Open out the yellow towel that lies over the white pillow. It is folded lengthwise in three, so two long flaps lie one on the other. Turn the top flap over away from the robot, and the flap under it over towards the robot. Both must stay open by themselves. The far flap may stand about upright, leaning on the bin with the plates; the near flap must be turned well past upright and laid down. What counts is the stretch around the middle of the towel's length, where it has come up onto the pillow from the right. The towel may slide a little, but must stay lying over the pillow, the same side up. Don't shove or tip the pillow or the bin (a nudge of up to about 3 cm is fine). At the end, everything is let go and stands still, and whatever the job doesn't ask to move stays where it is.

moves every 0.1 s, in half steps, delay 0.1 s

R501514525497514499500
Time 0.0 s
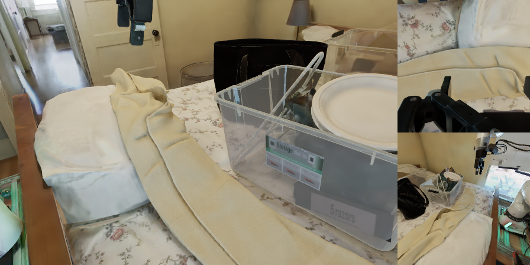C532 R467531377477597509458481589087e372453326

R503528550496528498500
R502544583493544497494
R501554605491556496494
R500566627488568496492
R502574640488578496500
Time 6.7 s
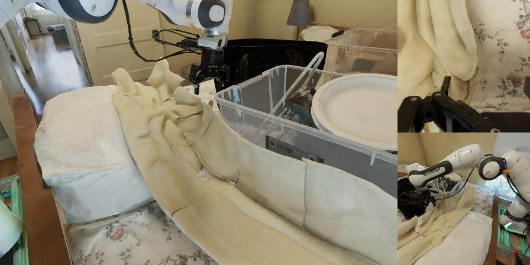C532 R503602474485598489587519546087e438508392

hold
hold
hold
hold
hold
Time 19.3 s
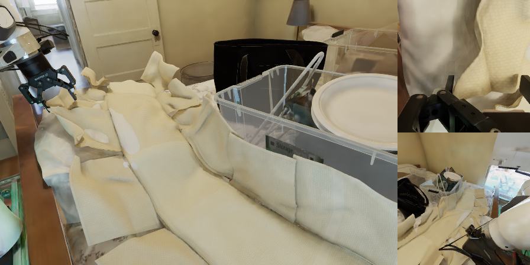C532 R391591439528596509590471533080e360456343

R500492512
R499494510
R500494507
R500496507
R498498504
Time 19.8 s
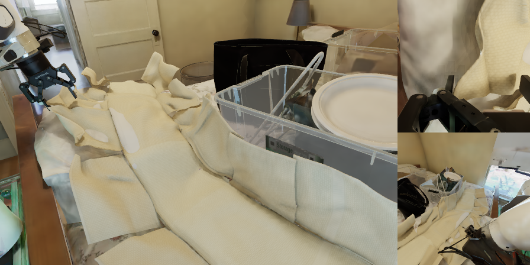C532 R392590441528595510589470535080e359456343

hold
hold
hold
hold
hold
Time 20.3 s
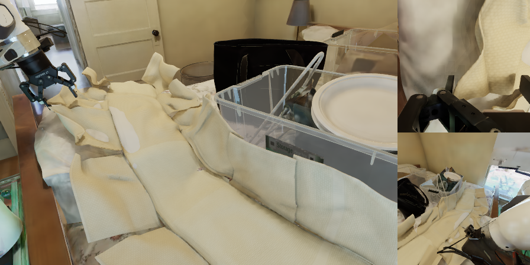C532 R392589441528595511589470535079e358456343

R488474496500500500505
R479448492500500500505
R482422490500500500507
R489404490500498500500e430528405
R512396488497498507500e441526416
R529392487492498514500
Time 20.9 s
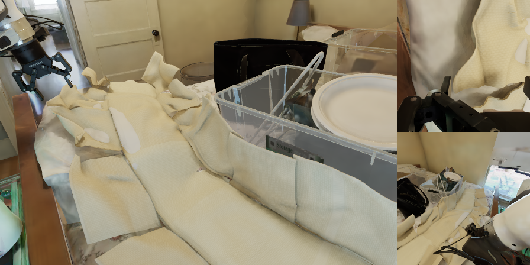C532 R389580442525596510590473535087e355457336

R552388489488498526500
R564392493485500537500
R547428497488500531500
R527464498492500521500
R504496495494498513500
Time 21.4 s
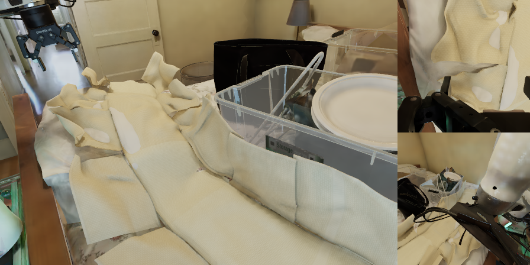C532 R399560441512599505592487536087e353458330

R492510491495498508500
R494508490496500505500
R494506490
R496504493
R497504495
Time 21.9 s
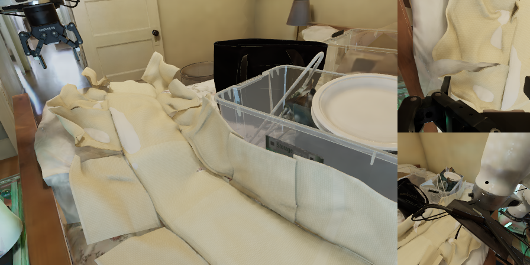C532 R399560441509600503592491537087e356457331

hold
hold
hold
hold
hold
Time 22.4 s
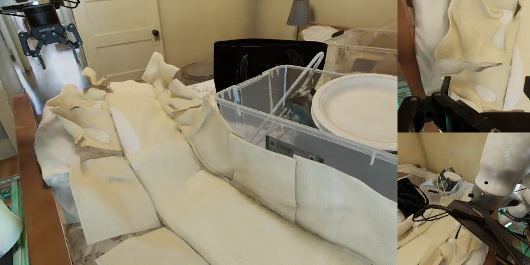C532 R398561441507600503593492537087e356456331

hold
hold
hold
hold
hold
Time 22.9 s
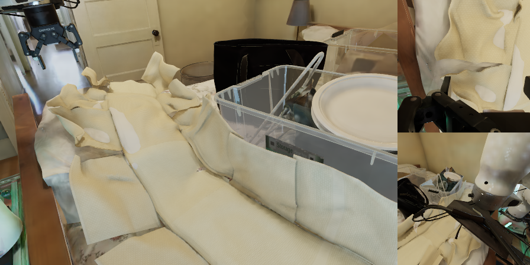C532 R398561441507600503593492537087e357456331

hold
hold
hold
hold
hold
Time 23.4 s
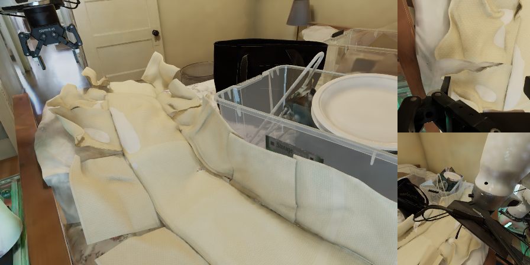C532 R398561440507600503593492537087e357456331

hold
hold
hold
hold
hold
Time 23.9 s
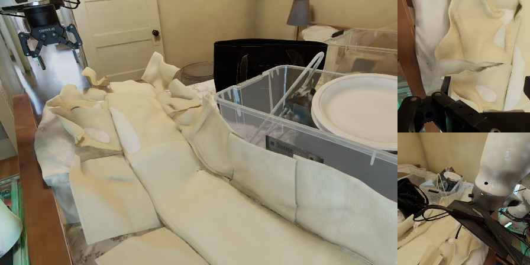C532 R398561440507600503593492537087e357456331

done
